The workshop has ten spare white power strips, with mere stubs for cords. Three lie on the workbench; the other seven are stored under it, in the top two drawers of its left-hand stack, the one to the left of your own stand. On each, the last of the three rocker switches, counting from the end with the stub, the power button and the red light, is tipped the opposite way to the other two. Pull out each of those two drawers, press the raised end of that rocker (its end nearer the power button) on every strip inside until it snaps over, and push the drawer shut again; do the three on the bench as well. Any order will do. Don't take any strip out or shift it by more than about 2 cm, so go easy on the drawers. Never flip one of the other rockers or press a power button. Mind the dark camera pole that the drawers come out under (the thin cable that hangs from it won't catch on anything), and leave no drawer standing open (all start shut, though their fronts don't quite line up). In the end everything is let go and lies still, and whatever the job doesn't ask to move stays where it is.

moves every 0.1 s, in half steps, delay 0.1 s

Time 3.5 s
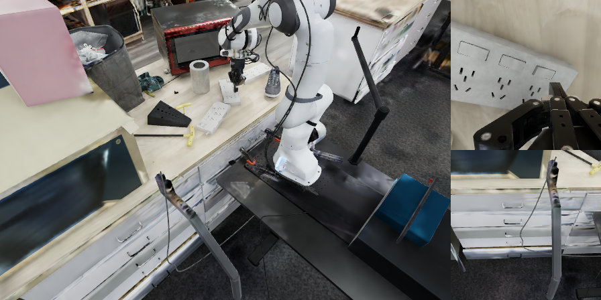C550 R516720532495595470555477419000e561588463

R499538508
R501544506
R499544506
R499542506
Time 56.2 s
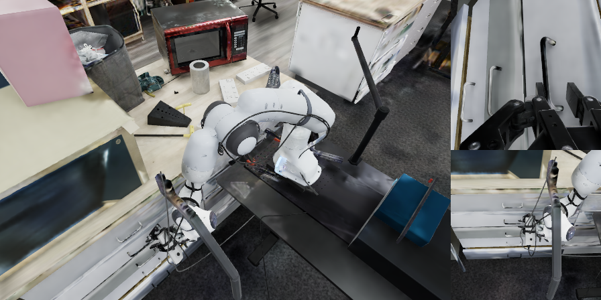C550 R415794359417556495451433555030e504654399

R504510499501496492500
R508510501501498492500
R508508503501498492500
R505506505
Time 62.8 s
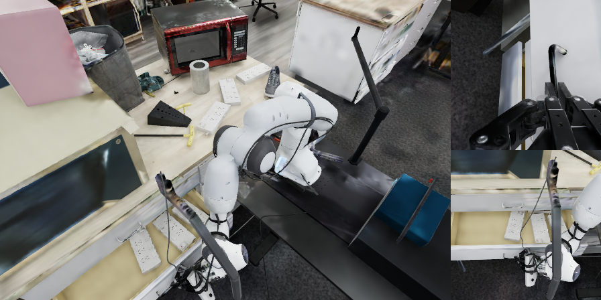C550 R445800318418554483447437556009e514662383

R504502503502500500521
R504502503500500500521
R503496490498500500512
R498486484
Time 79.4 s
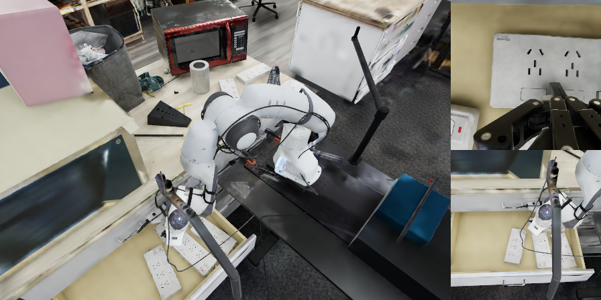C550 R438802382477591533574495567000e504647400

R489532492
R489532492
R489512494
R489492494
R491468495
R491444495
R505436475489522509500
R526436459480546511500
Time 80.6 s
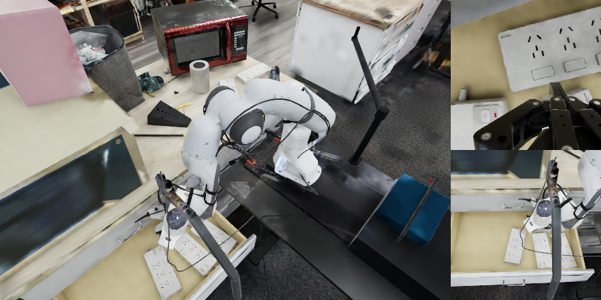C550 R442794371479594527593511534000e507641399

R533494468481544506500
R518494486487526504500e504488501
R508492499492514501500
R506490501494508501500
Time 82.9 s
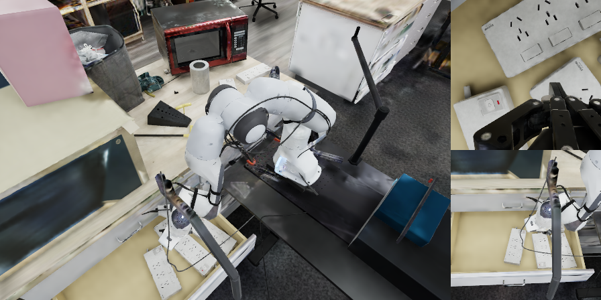C550 R443793370474594523594519529000e509639396

R449510562528416518500
R457512553526424514500
R472510528519452509500
R481508509511472506500
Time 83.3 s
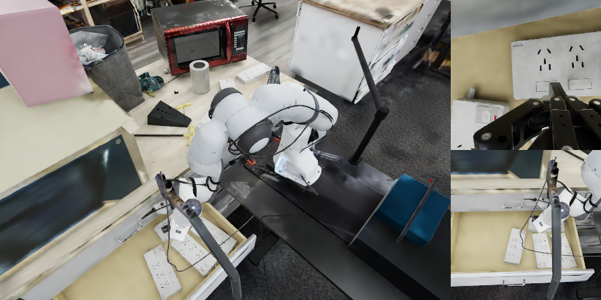C550 R437794380459589521575519564000e512640392

R487506494505484505500
R487504490503490505500
R485504492503492505500
R485504494503494505500
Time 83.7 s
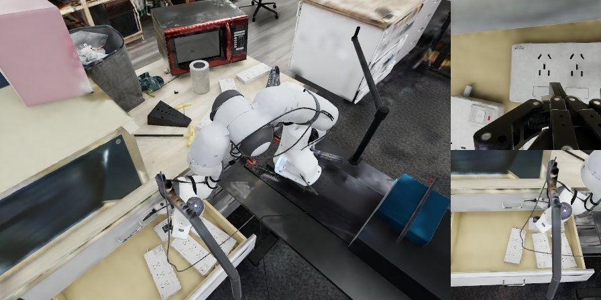C550 R437794380458588521573518566000e512641390

R487506494501494504500
R491506495
R494506497
hold
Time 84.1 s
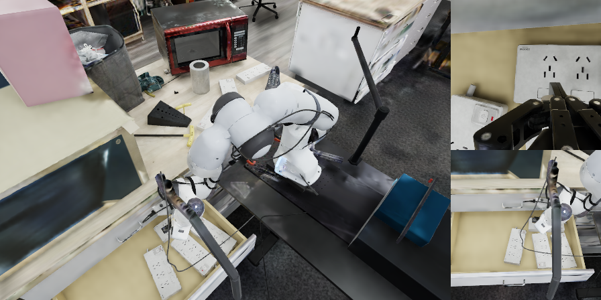C550 R436794379456588521570519568000e513643389

hold
hold
R502496500
R502496500
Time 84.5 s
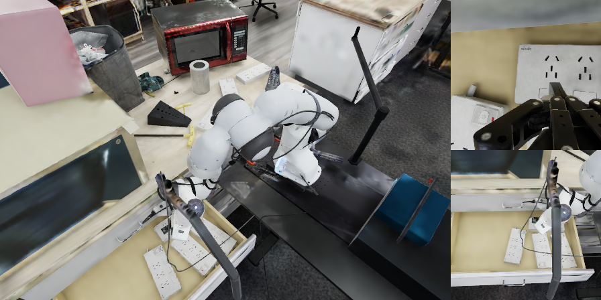C550 R435795379456587520570519568000e513644389

R502496500
R502496502
R502496502
R502496502
R502496500
R501510504
R501522506
R501532506
R499540504
R498542502
R494542497
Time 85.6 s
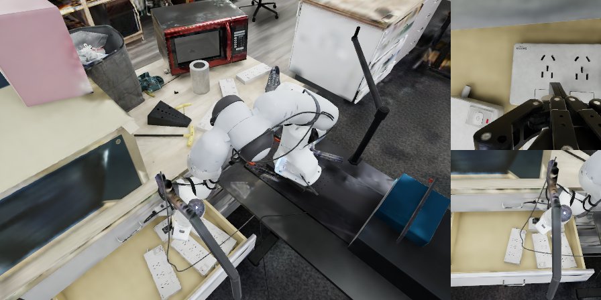C550 R436798380457588521571519568000e512646388

R492540497
R493538495
R493536495
R492534497
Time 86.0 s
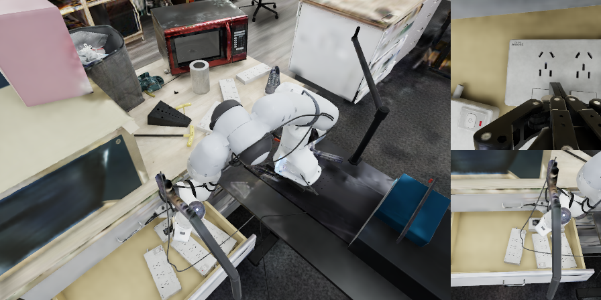C550 R436802380457588521571519568000e512649388

R492532497
R494530497
R496532497
R496532497
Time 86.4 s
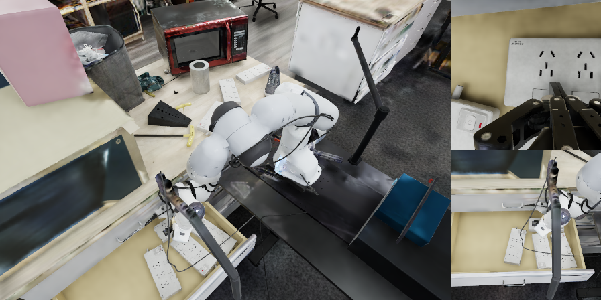C550 R436802380456588521571519568000e512650388

R498512498
R498492498
R498470498
R498446498
R515438482490522499500
R537438467480546495500
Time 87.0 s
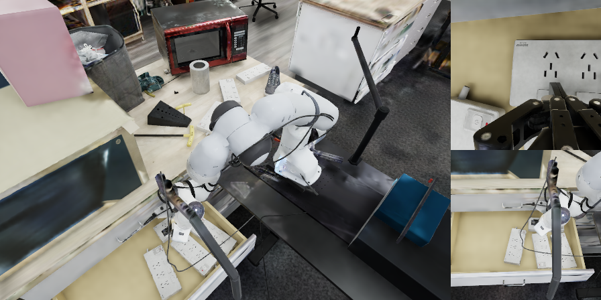C550 R434799378455587519571522567000e512647388

R557454449471570492500
R573472441465586489500
R569486451471580488500
R561494464477568489500
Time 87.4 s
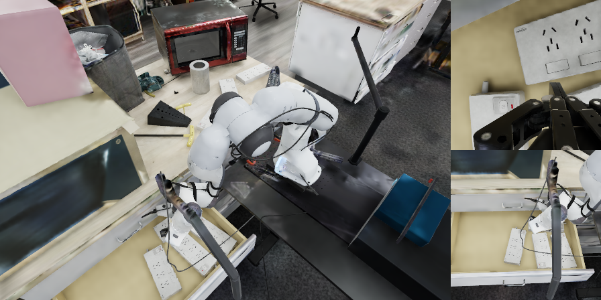C550 R440794368464592517590529533000e512642390

R544496486487546490500
R530496502495528493500
R520494513499516494500
R518494517503510494500e494484517
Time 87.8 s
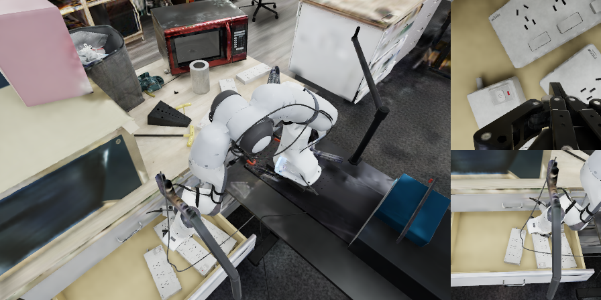C550 R443794364469594516595529515000e512640392

R516492514503506494500
R516492512503506494500
R513490510
R509492507
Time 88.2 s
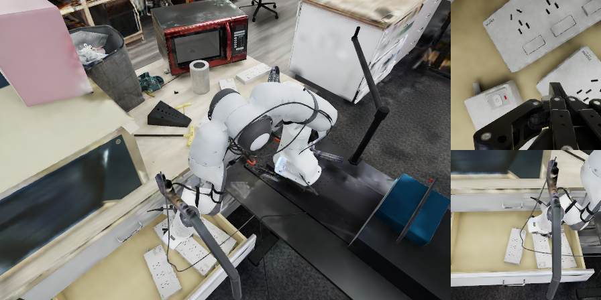C550 R445794366471594517595527512000e511639393

R506494503
R504498501
hold
R500504500
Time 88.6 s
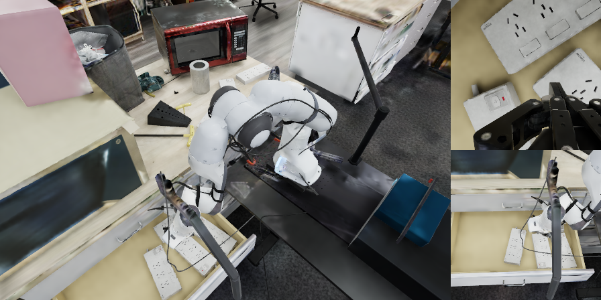C550 R446793366472594518596526512000e511638394

R498504500
R496504499
R496504499
R496504499
R496504499
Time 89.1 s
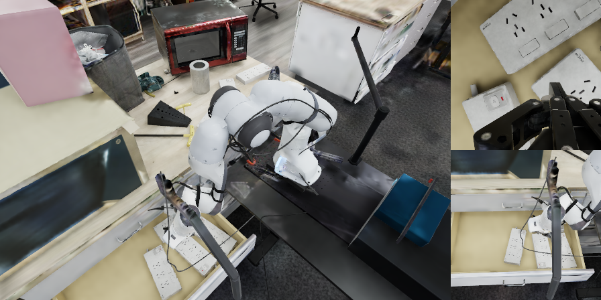C550 R446793366472594518596526512000e511638394

R496504499
R496504499
R506508487494514499500
R514510474486530498500
R524514457478550497500
R532518446472562496500
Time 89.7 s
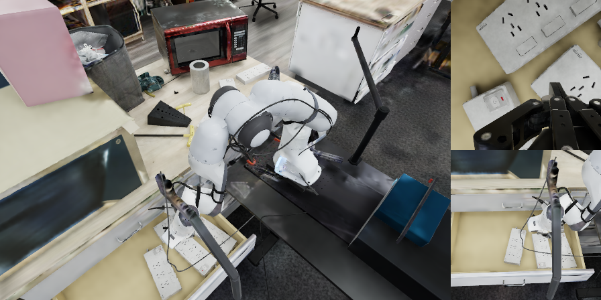C550 R447793364475595517597525501000e511638394

R529518447472560496500
R525518453476554495500
R514516470482536498500
R505514480488522498500
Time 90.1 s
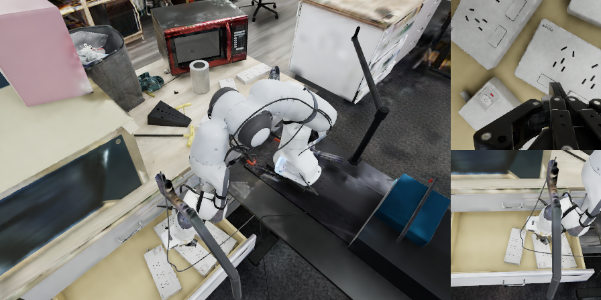C550 R452794358481597512594521473000e511638394

R497512490492512501500
R497510490494508501500
R497510490496506501500
R498510488496506501500
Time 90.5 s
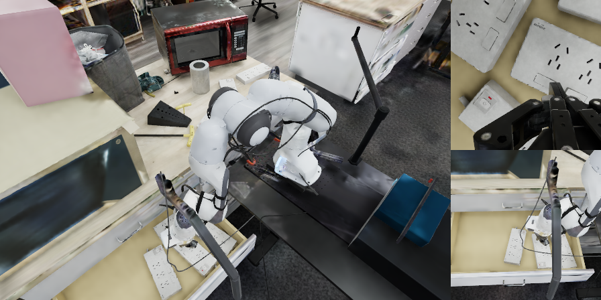C550 R452795358482598512593521470000e510639395

R498510488
R495508491
R495506495
R496502497
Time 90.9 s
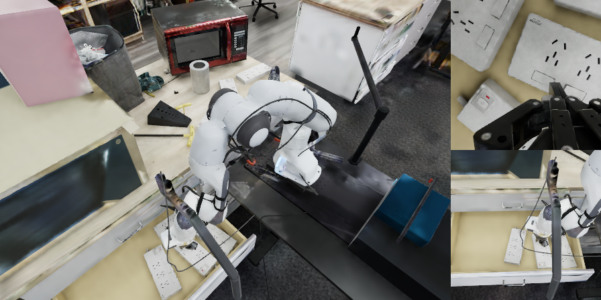C550 R452796356482598511592520467000e510640395

hold
hold
hold
hold
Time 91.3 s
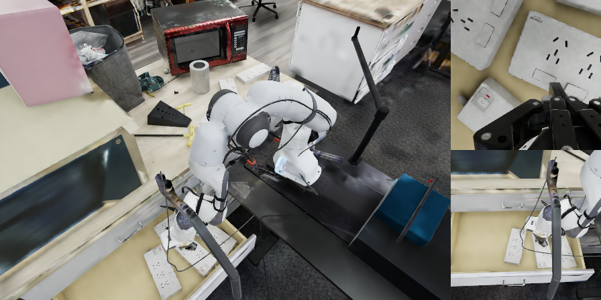C550 R451796356482598510592521467000e510640395

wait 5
R492502503
R483506504
R483510504
R488516502
R494526501
R496534499
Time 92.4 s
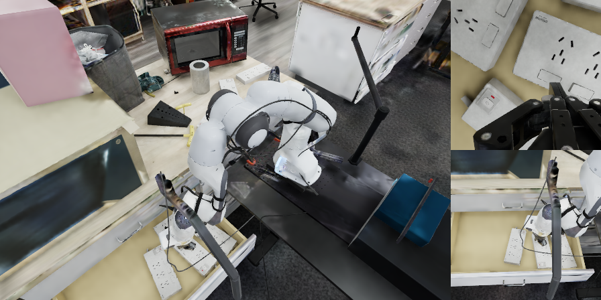C550 R450797357482598510592521466000e509641395

R496538497
R494538497
R494536497
R493534495
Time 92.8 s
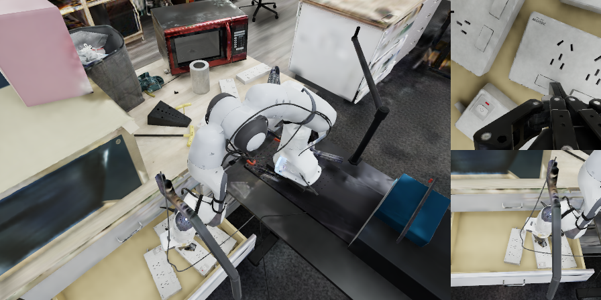C550 R450801357483598511592520466000e508644395

R493530495
R493530495
R492528497
R492530497
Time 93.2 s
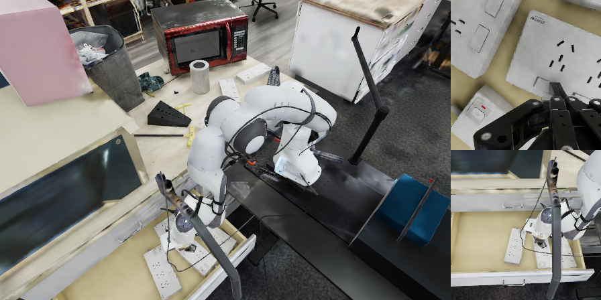C550 R450803357483598511592520466000e508646394

R494532497
R494532499
R496512499
R496492499
R496468499
R496446499
R493426459487502504500
R495414421475506507500
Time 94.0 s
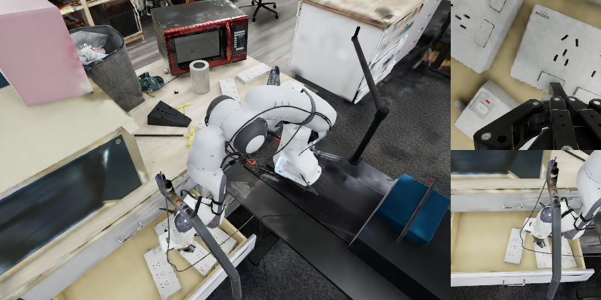C550 R448799354481598509592521466000e508645394

R493438376460512509500
R490470349454518510500
R488504363458516508500
R484530381464514509500
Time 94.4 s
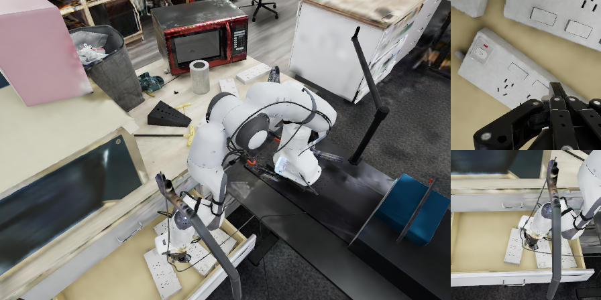C550 R446791335475596489588518457000e509644394

R486536421477510505500
R486532458487506504500
R484522482494504503500
R485510492
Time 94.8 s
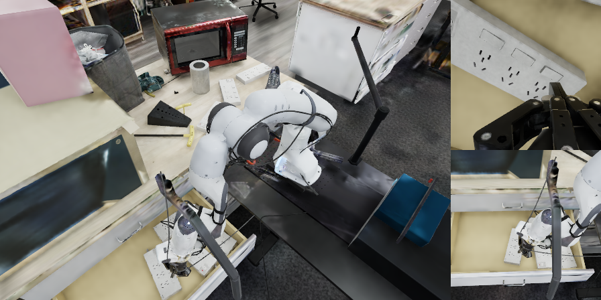C550 R445795326474595481587514452000e509650391

R487504494
R490504497
R494504497
R498506498
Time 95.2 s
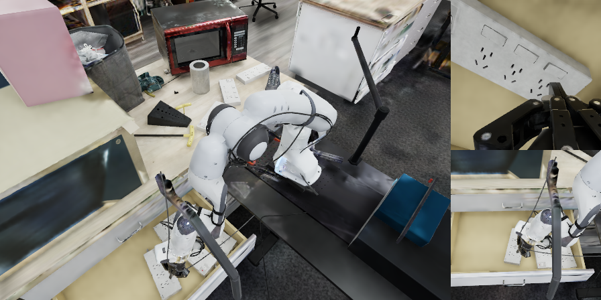C550 R444794325473594480586515451000e509651391

R500506498
hold
hold
hold
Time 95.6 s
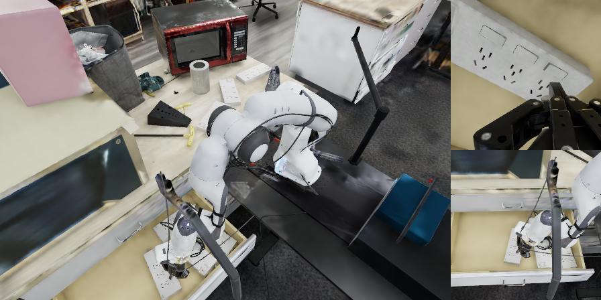C550 R444795325472594480586515451000e510652390

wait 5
R493502505
R485508508
R485512508
R487516506
R494526503
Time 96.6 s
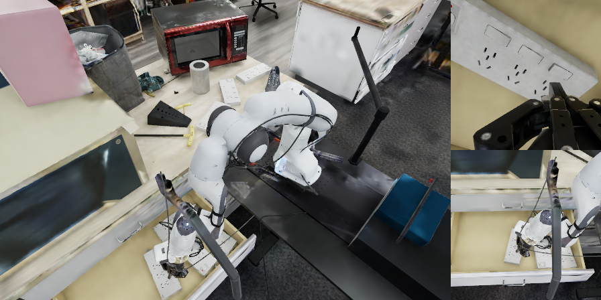C550 R442796326472594481586516451000e509653390

R498532500
R498534498
R496534497
R496532497
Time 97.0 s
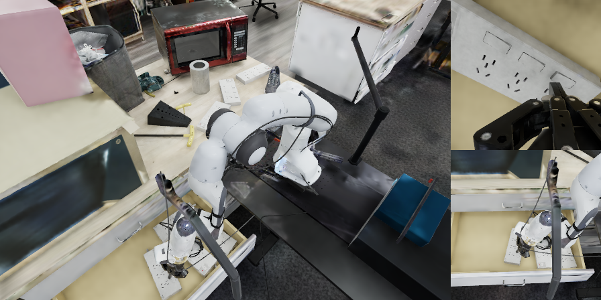C550 R442800326472594481586515451000e509656390

R497530495
R497526495
R496528497
R498530498
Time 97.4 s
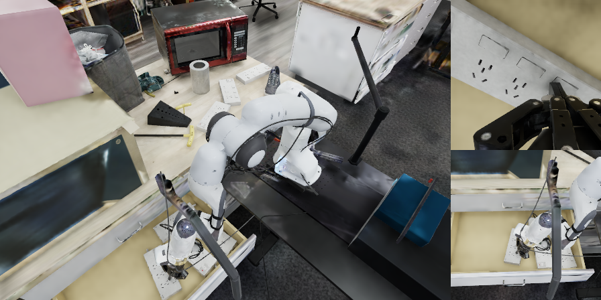C550 R442802326472594480586515451000e509659390

R502534500
R504534503
R506536503
R507516505
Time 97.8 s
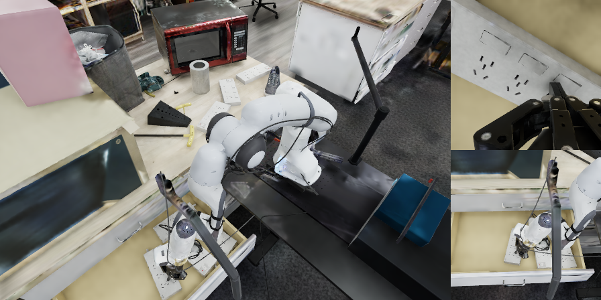C550 R441802325471594480586516451000e509659390

R507496505
R509472505
R509448505
R539420523505492497500
R573400542509484495500
R626396568513470494500
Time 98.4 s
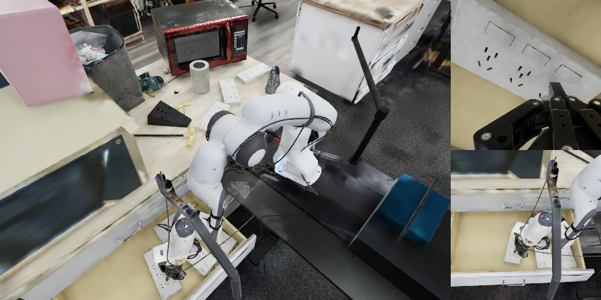C550 R441797325471593479587516453000e510653390

R666400587517460492500
R695408595521452493500
R711416595525448491500
R716418586529444492500
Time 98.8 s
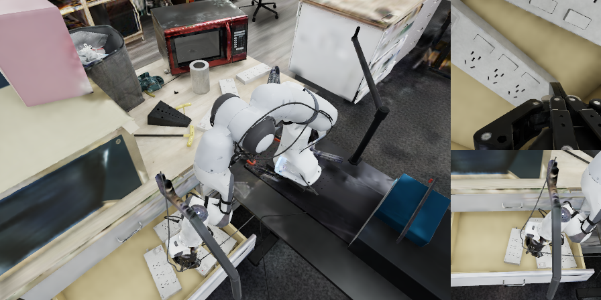C550 R462787333478595480595517474000e516637389

R718420576531442494500
R705424564531442498500
R692430556532444500500
R672438544532446504500
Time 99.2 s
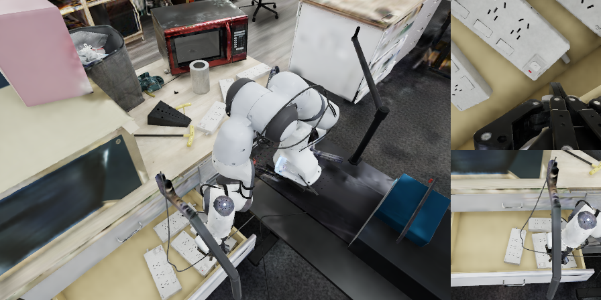C550 R492780339485598487599516505000e528622386

R653446535533448507500
R632464506538444517500
R620480480543438526500
R582514465550438535500
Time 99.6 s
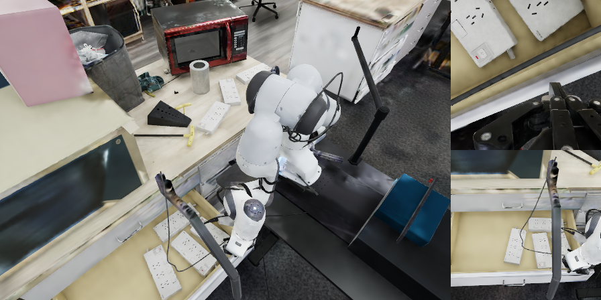C550 R514777339482598499593517534000e543616380

R546544456553440542500
R502560468547450539500
R472574480542460534500
R462562495527474522500
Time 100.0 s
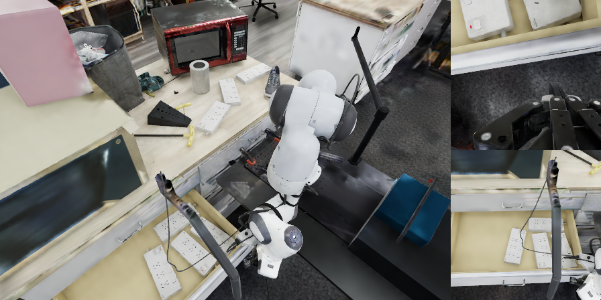C550 R521782334462591515576522561000e555619372

R464542499516486512500
R472520500509492507500
R478502499505494505500
R484494498503496505500
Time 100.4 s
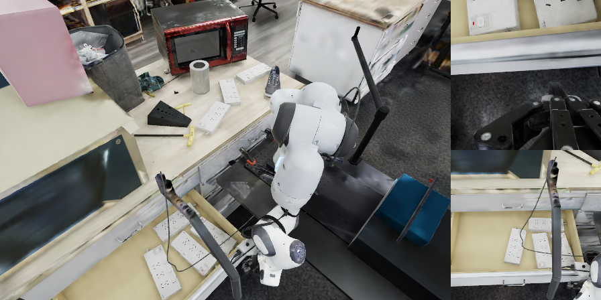C550 R518789334458589519573521565000e557626368

R488492500504496503500
R492494501
R496496501
R502496502
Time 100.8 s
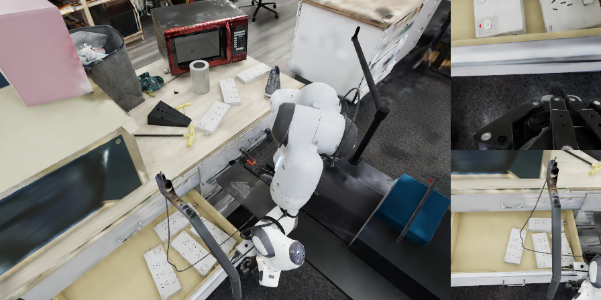C550 R516788334456588519571521567000e556626368

R504496501
R506496501
R504496501
R502496500
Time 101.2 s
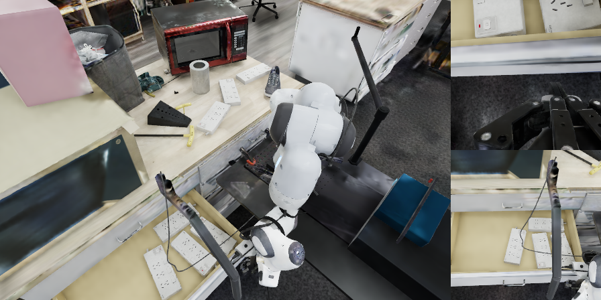C550 R517788334457588519571520567000e556626368

R500496500
R500496500
R500496502
hold
R501498504
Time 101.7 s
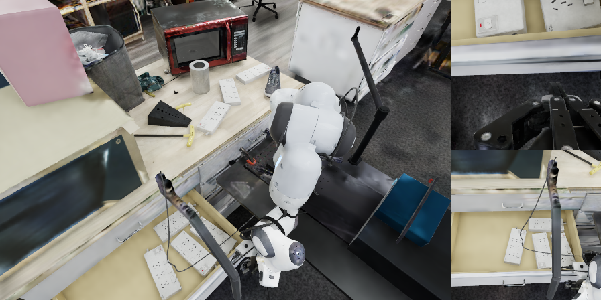C550 R517788334456588519571521567000e556626368

R501500504
R501500504
R494504511502500502500
R487508518504498503500
R485508522
R481506522
R481506520
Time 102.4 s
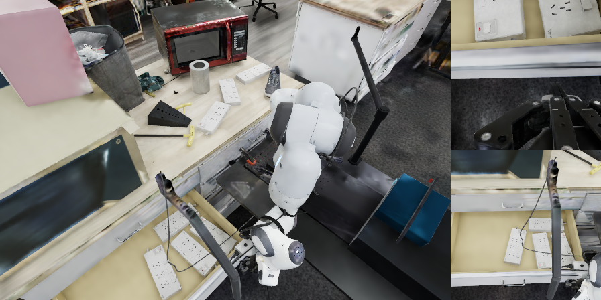C550 R515788336456587520570520568000e555626368

R482506516
R484506514
R484506512
R479506517
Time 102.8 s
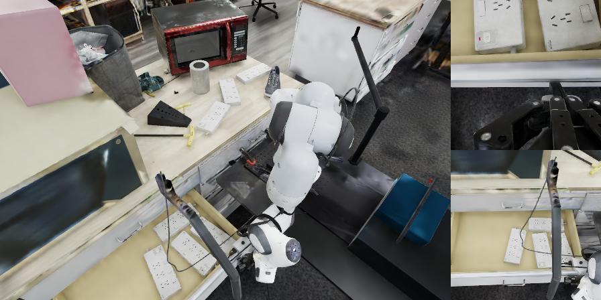C550 R513788339455587521570520569000e555626368

R472506526498502500500
R453506548502504502500
R434504570504504503500
R411504593506506503500
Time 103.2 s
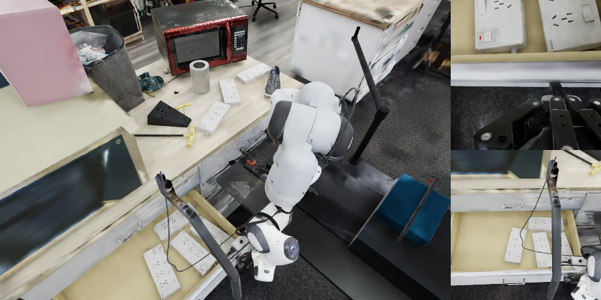C550 R511788341455587521569519570000e553626369

R394504611508506503500
R382504623510508503500
R378504627511508506500
R380504627511508506500
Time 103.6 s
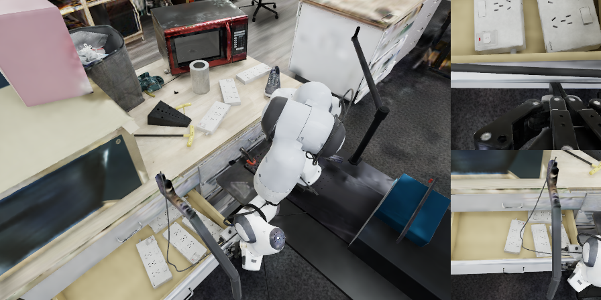C550 R498788354454586525570518569000e548626371

R385508622510506503500e439518518
R392510614510504501500e439520518
R396512609508504501500
R397512605508504501500
